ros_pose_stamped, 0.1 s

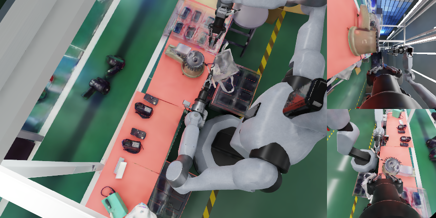R 390 -345 183, -8 46 -88, 98 17 0, 17. L 322 -231 133, 10 -99 12, -1 11 99, 5. Camera 325 340 1365, 11 -20 -97, -89 -46 0
right_pose: {position: {x: 0.3902, y: -0.3453, z: 0.1826}, orientation: {x: -0.624, y: -0.743, z: -0.154, w: 0.186}}
right_gripper: {position: 0.0173}
left_pose: {position: {x: 0.3225, y: -0.2306, z: 0.1333}, orientation: {x: 0.664, y: 0.035, z: 0.039, w: 0.746}}
left_gripper: {position: 0.0049}

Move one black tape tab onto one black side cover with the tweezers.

right_pose: {position: {x: 0.3902, y: -0.3455, z: 0.1826}, orientation: {x: -0.624, y: -0.743, z: -0.154, w: 0.186}}
right_gripper: {position: 0.0176}
left_pose: {position: {x: 0.3220, y: -0.2228, z: 0.1349}, orientation: {x: 0.664, y: 0.039, z: 0.039, w: 0.746}}
left_gripper: {position: 0.0000}
